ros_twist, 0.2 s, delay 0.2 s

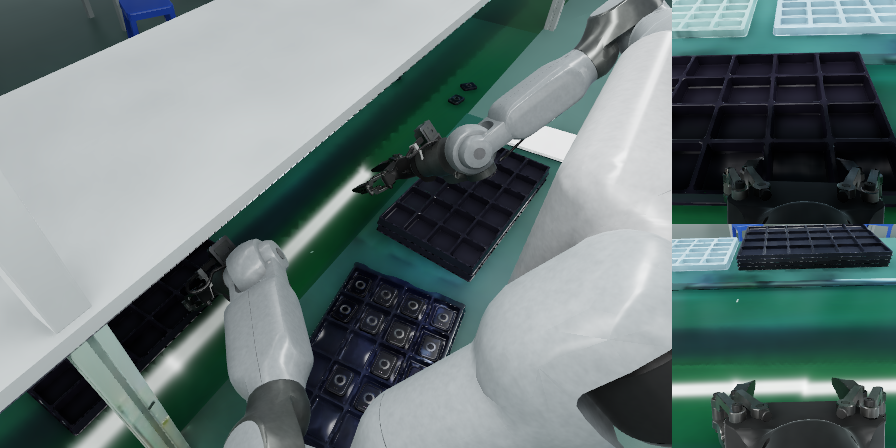R 498 -295 84, 77 0 -64, 0 -100 0, 88. L 640 135 25, 72 1 -70, 1 -100 0, 79. Camera 74 453 826, 39 -57 -72, -83 -56 0

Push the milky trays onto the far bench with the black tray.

right_twist: {linear: {x: 0.000, y: 0.000, z: 0.000}, angular: {x: 0.00, y: 0.00, z: 0.00}}
right_gripper: {position: 0.089}
left_twist: {linear: {x: -0.069, y: -0.119, z: -0.004}, angular: {x: -0.02, y: 0.01, z: -0.03}}
left_gripper: {position: 0.037}
